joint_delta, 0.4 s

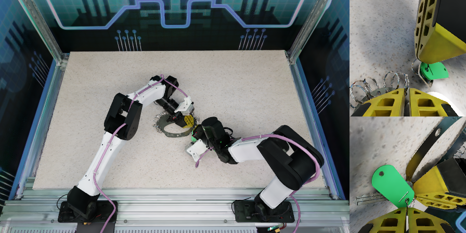R joints 38 94 29 25 8 -112, 311 -92 38, 67 35 -65, 28 69 67, 3. L joints -30 156 127 -67 61 88, 348 -63 16, -49 -72 -48, -86 49 13, 6. Camera -159 -2 953, 50 1 -86, 0 -100 -1

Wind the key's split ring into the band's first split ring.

R500500500500500500497 L501505510501501503500
